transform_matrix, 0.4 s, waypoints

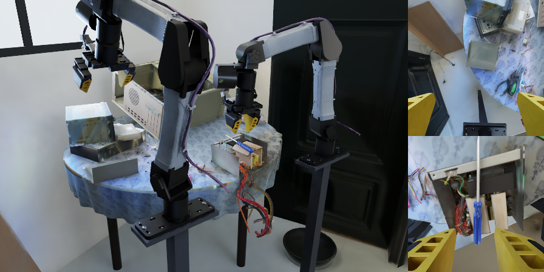R 133 -29 137, 8 0 -100, -19 -98 -2, 42. L 271 359 308, 45 0 -89, 4 -100 1, 93. Camera -597 677 490, 75 -57 -35, -61 -80 0
right matrix: 0.977 -0.194 0.083 0.133 -0.195 -0.981 0.005 -0.029 0.081 -0.021 -0.997 0.137; gripper: 0.042
left matrix: 0.892 0.037 0.450 0.271 0.039 -0.999 0.004 0.359 0.450 0.013 -0.893 0.308; gripper: 0.093

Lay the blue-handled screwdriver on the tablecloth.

right matrix: 0.979 -0.193 0.069 0.129 -0.192 -0.981 -0.019 -0.033 0.071 0.005 -0.997 0.137; gripper: 0.041
